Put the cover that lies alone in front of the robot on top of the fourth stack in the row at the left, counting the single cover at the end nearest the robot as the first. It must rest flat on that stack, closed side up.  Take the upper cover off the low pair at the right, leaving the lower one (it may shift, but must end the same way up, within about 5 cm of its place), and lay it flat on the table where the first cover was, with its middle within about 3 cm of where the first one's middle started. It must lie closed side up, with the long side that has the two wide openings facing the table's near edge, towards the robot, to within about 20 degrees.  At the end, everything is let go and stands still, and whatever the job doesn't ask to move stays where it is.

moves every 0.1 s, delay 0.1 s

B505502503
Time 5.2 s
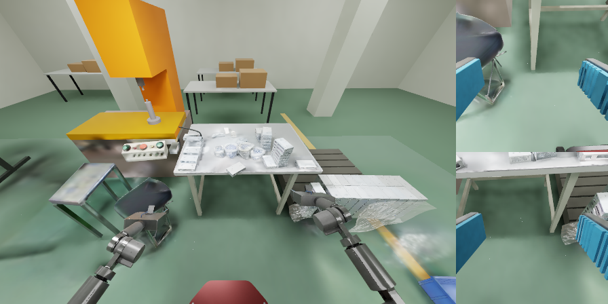C539 R595669369501567574600502496074e599630250 L406687352501568573600501498074e400633232 E500539

R499502499 L501496503 B510503506
R499502499 L501496503 B514505509
L501497502 B517506510
L500498501 B517507511
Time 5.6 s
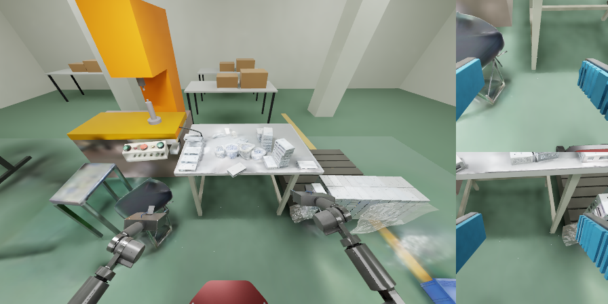C540 R592668369501567574600502497074e598630249 L404687350500568573600501499074e399633229 E500539

B517507512
B517507512
B518506511
B518506511
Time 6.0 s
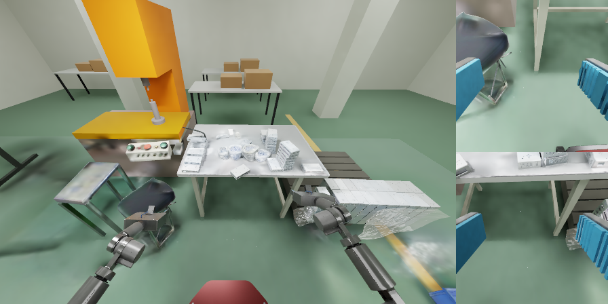C540 R594670370501567574600502497074e599631250 L405688352500568573600501498074e401634231 E500539

B518506511
B518507511
B517507511
B517507511
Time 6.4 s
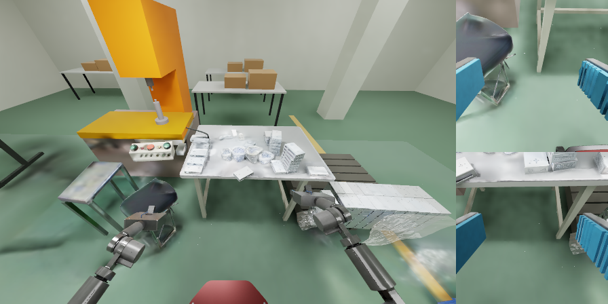C539 R599670372500567574600502498074e605632252 L410689351499568573600501500074e407635231 E500539

B517506512
B517506512
B518506512
B518507511
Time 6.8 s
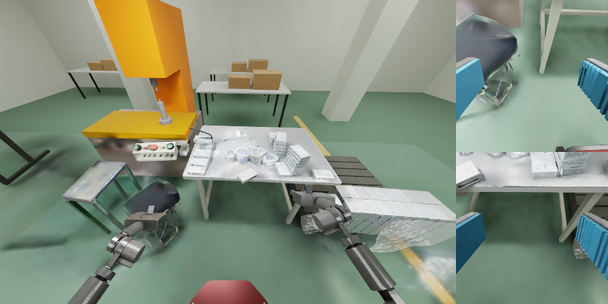C539 R596666371501567574600502497074e601628251 L407685353500568573600501498074e402631232 E500539

B518507511
B517507511
B517506511
B517506511
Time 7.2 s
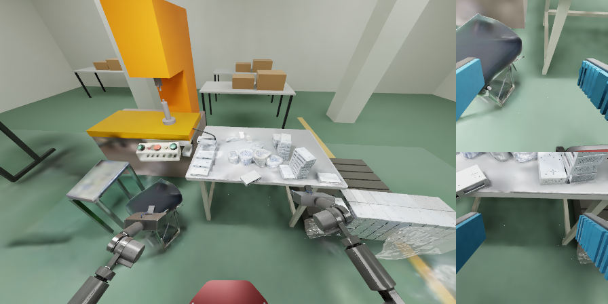C539 R596668371501567574600502497074e602630251 L408687352500568573600501499074e403633232 E500539

B517506511
B518507512
B518507512
B518507511
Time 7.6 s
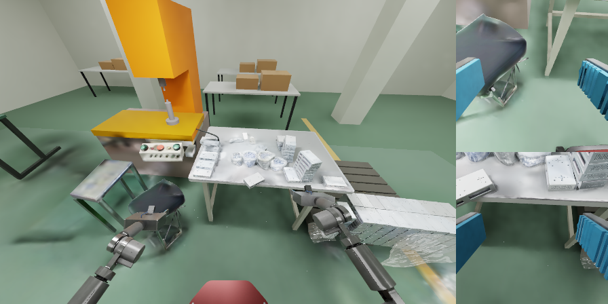C540 R593668367502567574600502496074e597629247 L404686350501568573600501498074e398632230 E500539

B518506511
B517506511
B517506511
B517506511
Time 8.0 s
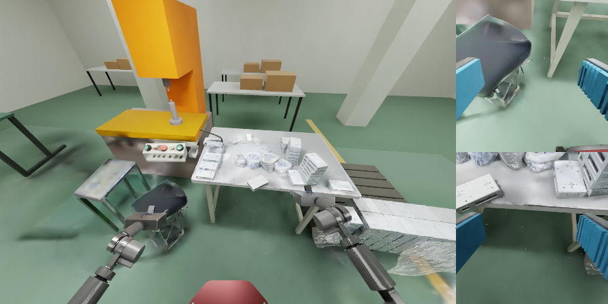C539 R597665373500567574600502498074e603626254 L408683353499568573600501499074e405629232 E500539

B517507512
B518507512
B518507512
B518506511
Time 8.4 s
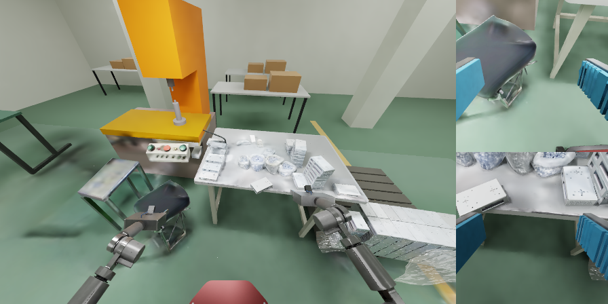C540 R594671371500567574600502498074e601632251 L406689351500568573600501499074e402635230 E500539

B518506511
B517506511
B517506511
B517507511
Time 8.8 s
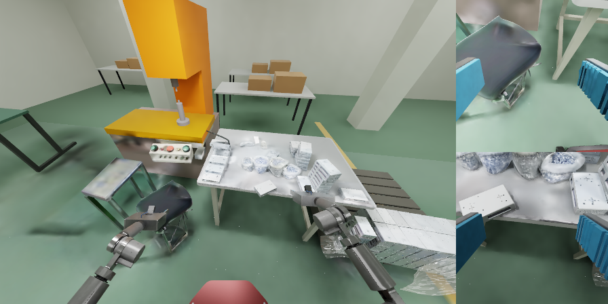C540 R599669369500567574600502498074e606630250 L410687348499568573600501500074e408633227 E500539

B517507511
B518507512
B518506512
B518506512
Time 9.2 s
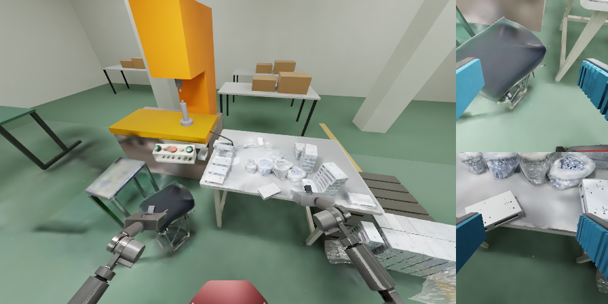C539 R595667367501567574600502496074e600628247 L407685349500568573600501498074e402631229 E500539

B518506511
B517506511
B517506511
B517506511
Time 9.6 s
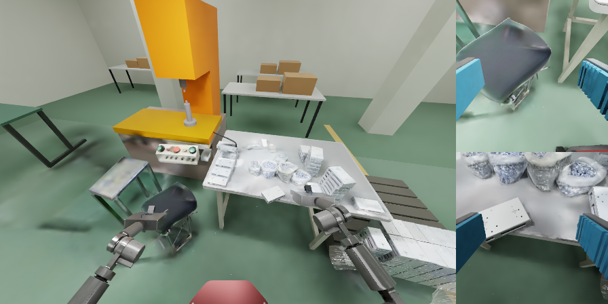C540 R597667371501567574600502497074e602628251 L408685352500568573600501499074e404631231 E500539

B518507511
B518507511
B518507512
B518506512
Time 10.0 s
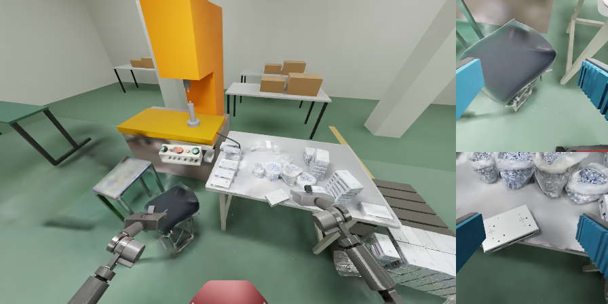C539 R599671372502567574600502496074e603632252 L410689355501568573600501497074e404635234 E500539

B517506512
B517506511
B517506511
B518506511
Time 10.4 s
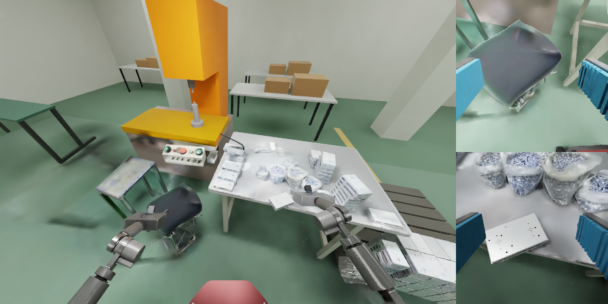C539 R595667369501567574600502496074e599629250 L406686352501568573600501498074e401632232 E500539

B518506511
B518507511
B518507511
B517507511
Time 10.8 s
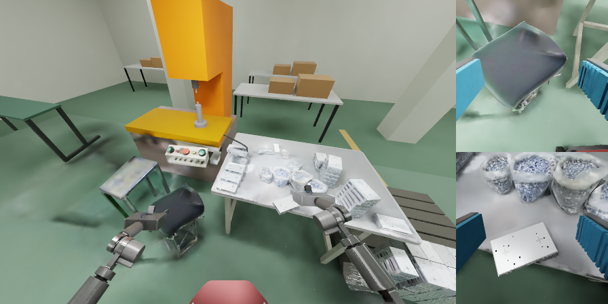C539 R595669369501567574600502496074e599630249 L406687352501568573600501498074e401633231 E500539

B517506512
B517506512
B518506512
B518506511
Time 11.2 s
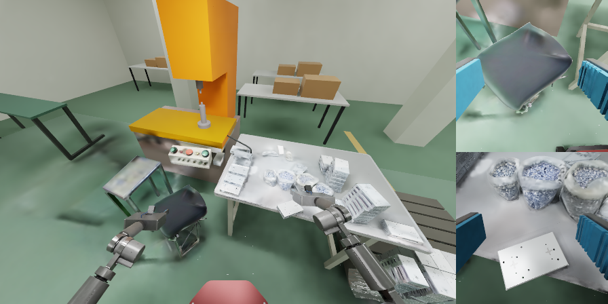C540 R595668367502567574600502496074e600630247 L407686350501568573600501498074e401633230 E500539

B518506511
B518506511
B517506511
B517506511
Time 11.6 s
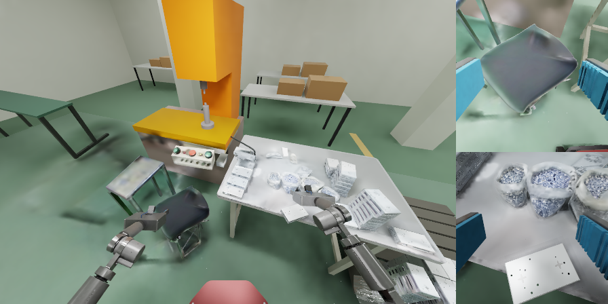C539 R594668370502567574600502496074e598629250 L406686353501568573600501498074e400632232 E500539

B517507512
B518507512
B518507512
B518506511
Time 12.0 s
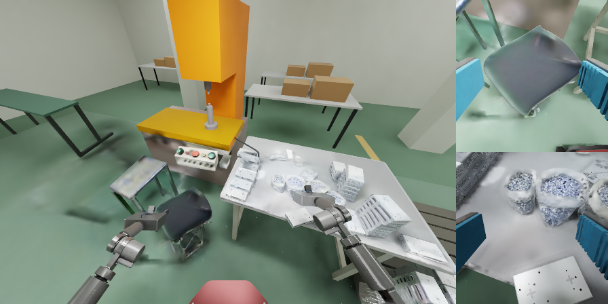C539 R596670370501567574600502497074e601632250 L407689352500568573600501498074e403635231 E500539

B518506511
B518506511
B518506511
B518506511
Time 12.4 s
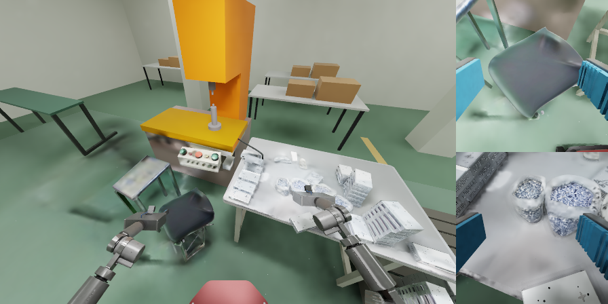C540 R593664369503567574600502494074e595625249 L404682355502568573600501496074e397628234 E500539

B517506512
B517506512
B517506512
B517506511
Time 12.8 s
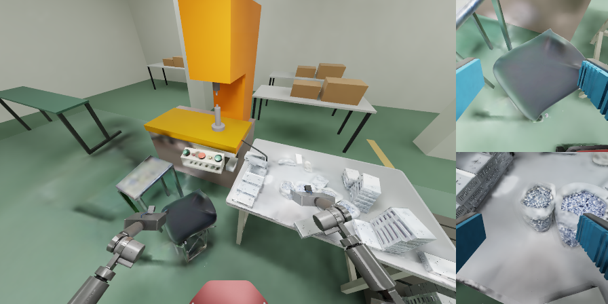C539 R596668366502567574600502496074e600630246 L407687350501568573600501497074e401633229 E500539

B518506511
B518506511
B518506511
B518506511
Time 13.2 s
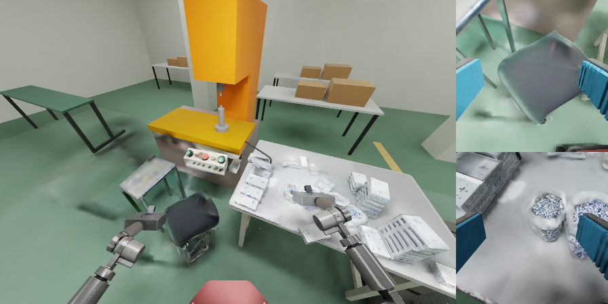C540 R596668370501567574600502497074e602630250 L408686351500568573600501499074e403633230 E500539

B518506511
B518506512
B517507512
B517507512
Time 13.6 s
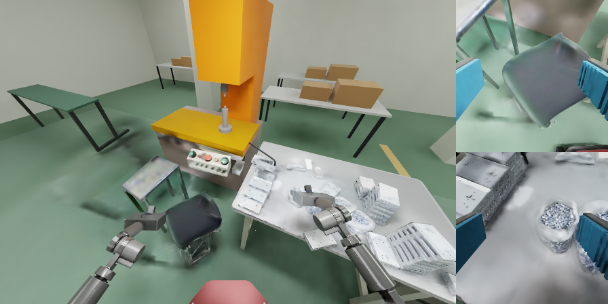C539 R591671368502567574600502495074e595632248 L403689352501568573600501497074e396635232 E500539

B517506511
B518506511
B518506511
B518506511
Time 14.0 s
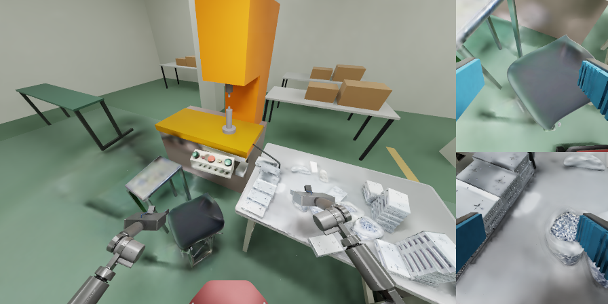C539 R595668370502567574600502496074e599630250 L407686353501568573600501497074e400633233 E500539

B518506511
B518506511
B518506512
B517506512
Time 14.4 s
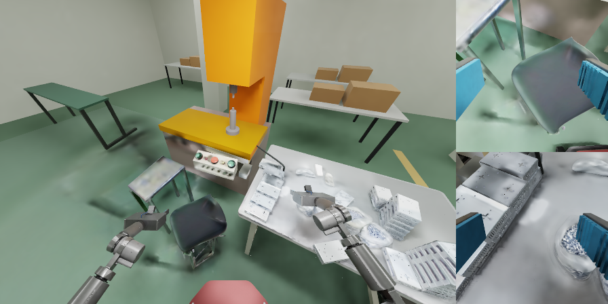C539 R594668370501567574600502496074e598630250 L405687353501568573600501498074e400633232 E500539

B517506512
B517506511
B518506511
B518506511
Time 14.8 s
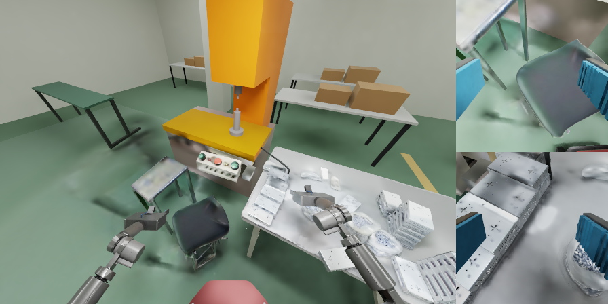C539 R594665371501567574600502497074e599626251 L406683353500568573600501498074e401629232 E500539

B518506511
B518506511
B518506511
B517506512
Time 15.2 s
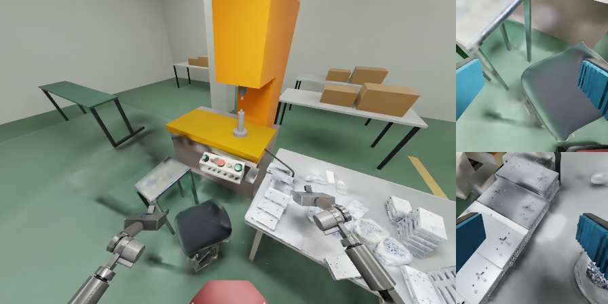C540 R596665371501567574600502496074e601626251 L408683353500568573600501498074e403629233 E500539

B517506512
B517506511
B518506511
B518506511
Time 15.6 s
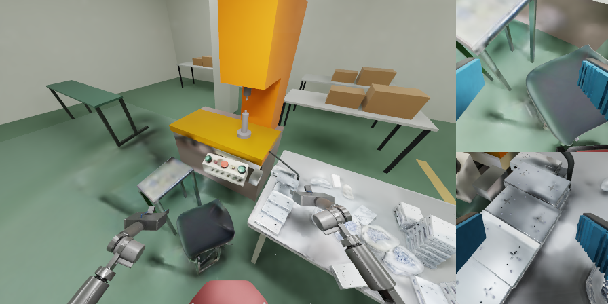C539 R596669369502567574600502496074e600630249 L408687353501568573600501497074e402633232 E500539

B518506511
B518506512
B513504508
B508503505
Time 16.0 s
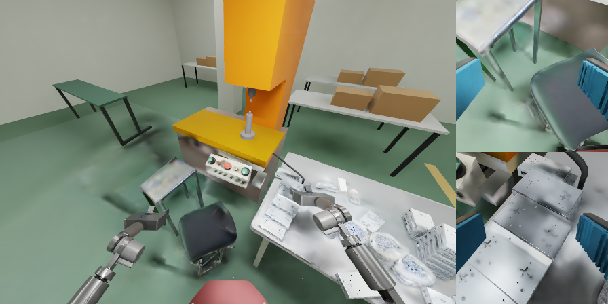C539 R594671367501567574600502496074e599632247 L406689350501568573600501498074e400635229 E500539

hold
hold
hold
hold
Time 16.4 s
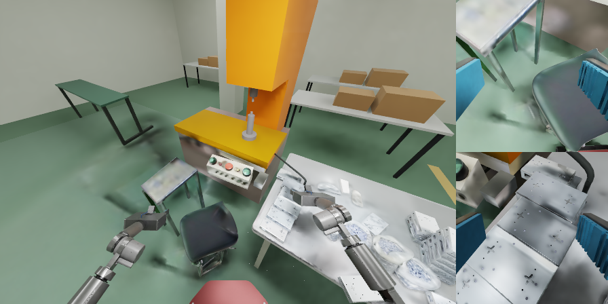C539 R595667368501567574600502496074e600629248 L406686351501568573600501498074e401632230 E500539

hold
R501499500e501500500
R504499499500501499500e503500499
R509499498501502498500e506499498
R514499497501503496500e510499496
R517499496501503495500e514498496
R520498495501503495500e517497495
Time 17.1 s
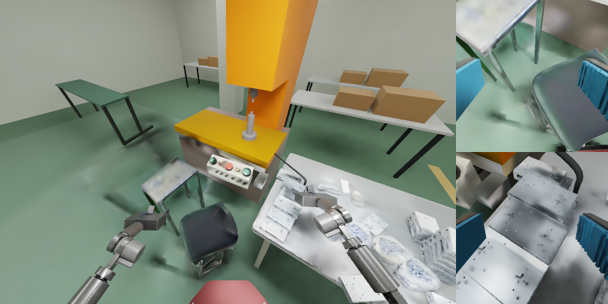C539 R600667367507566575600498492074e604628247 L406686351501568573600501498074e401632230 E500539

R523498494502504494500e519496493
R524497493503505493500e521495492
R523497491503504493500e523494491
R523497490503503493500e525493490
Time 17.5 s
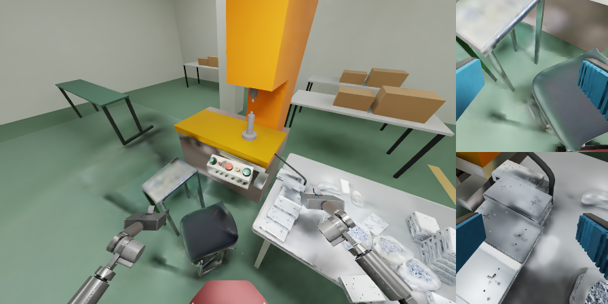C539 R609666364518562576598490485074e612626244 L406686351501568573600501498074e401632230 E500539

R522497488504503493500e527491489
R521498487504502492500e528489488
R518499485504500492500e528487488
R515501483504499494500e529486487
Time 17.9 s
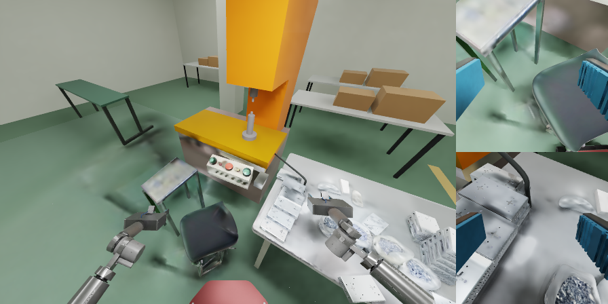C539 R618665359526555579596481481074e623622239 L406686351501568573600501498074e401632230 E500539

R512504480504499495500e528484487
R510506477503498495500e528482487
R507509473502496496500e528480487
R505512470502495497500e528478486
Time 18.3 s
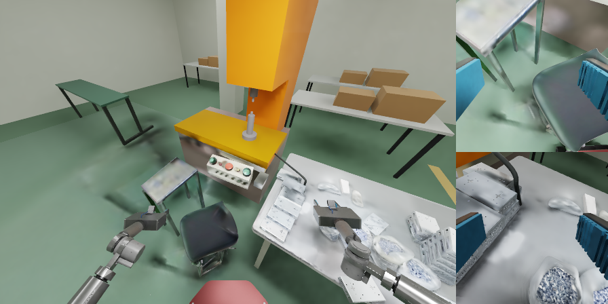C539 R621667350527549583596477482074e635614234 L406686351501568573600501498074e401632230 E500539

R504516466500494498500e526476487
R504518462499493500500e525475487
R504520457497494501500e524473488
R504522453496494501500e521473490
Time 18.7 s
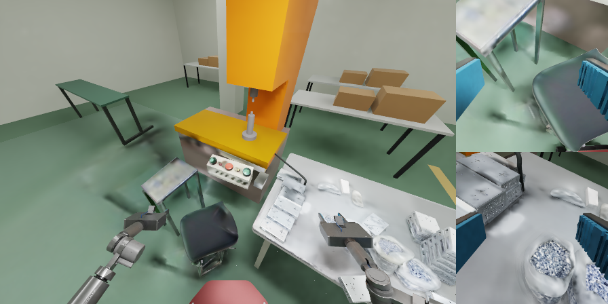C539 R622675334519550585597478491074e645604229 L406686351501568573600501498074e401632230 E500539

R504523449494494503500e520472490
R506523445493494504500e519471491
R508522443492495504500e517472492
R510520441490496504500e515472493
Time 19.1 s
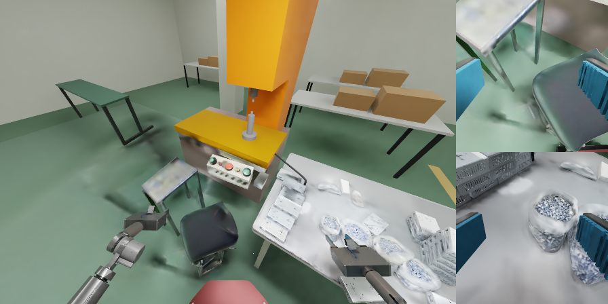C539 R625684312510558581599483500074e653593225 L406686351501568573600501498074e401632230 E500539

R511518439490497505500e513472494
R513515439489498505500e511474495
R513512441489499504500e510475496
R513509444490500504500e508477497
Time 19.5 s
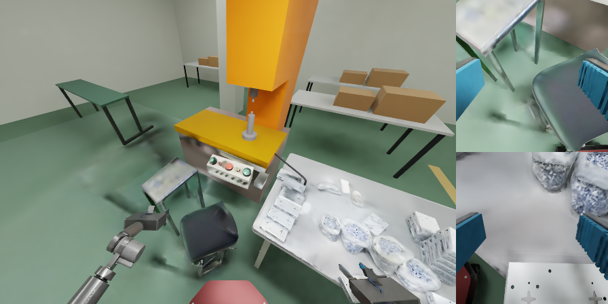C539 R629691286502571571600492505074e658582223 L406686351501568573600501498074e401632230 E500539

R513506447490501504500e507479498
R513503451490501503500e506480498
R512501457491501503500e504482499
R510500463493502502500e503486499
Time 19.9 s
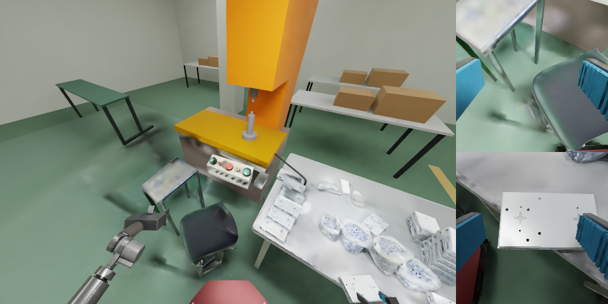C539 R634693266499580560600498504074e660574222 L406686351501568573600501498074e401632230 E500539

R508500471494502501500e502490499
R506500479496501501500e502492500
R504499489e501495500
R502499496e501497500
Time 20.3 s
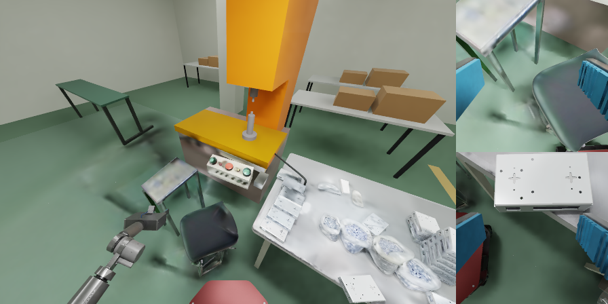C539 R636694256499584555600500502074e661571222 L406686351501568573600501498074e401632230 E500539

hold
hold
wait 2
R499510502499500501500e499507501
R497532508499499501500e494527502
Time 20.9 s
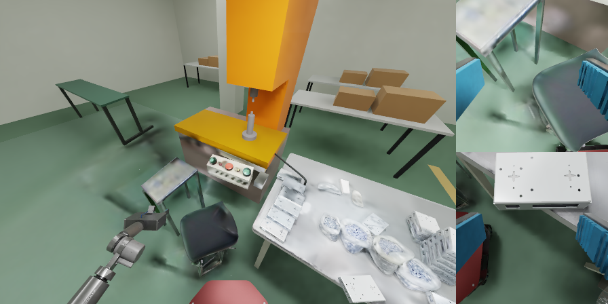C539 R637695256499584555600500502074e660574222 L406686351501568573600501498074e401632230 E500539

R493547516500498500500e488542505
R492539515e489536505
R494517509e494516503
R498503502
